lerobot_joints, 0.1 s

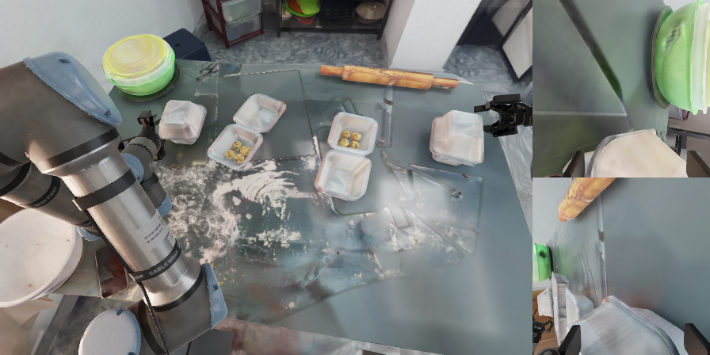R joints -113 -155 -41 -99 148 -29, 765 -509 77, 13 86 -49, -8 -48 -87, 88. L joints -50 -127 -134 50 71 -79, 589 487 85, 83 27 -48, 46 15 88, 87. Camera 65 -25 781, 49 15 -86, 19 -98 -6
{"right_j1.pos": -113.0, "right_j2.pos": -155.1, "right_j3.pos": -40.7, "right_j4.pos": -99.1, "right_j5.pos": 147.7, "right_j6.pos": -28.7, "right_grip.pos": 100, "left_j1.pos": -49.6, "left_j2.pos": -127.0, "left_j3.pos": -134.3, "left_j4.pos": 50.4, "left_j5.pos": 70.6, "left_j6.pos": -79.1, "left_grip.pos": 99}

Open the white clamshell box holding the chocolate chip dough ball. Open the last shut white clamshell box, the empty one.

{"right_j1.pos": -112.9, "right_j2.pos": -154.0, "right_j3.pos": -40.2, "right_j4.pos": -100.5, "right_j5.pos": 147.8, "right_j6.pos": -28.6, "right_grip.pos": 100, "left_j1.pos": -49.6, "left_j2.pos": -124.5, "left_j3.pos": -134.6, "left_j4.pos": 48.1, "left_j5.pos": 70.6, "left_j6.pos": -79.1, "left_grip.pos": 100}
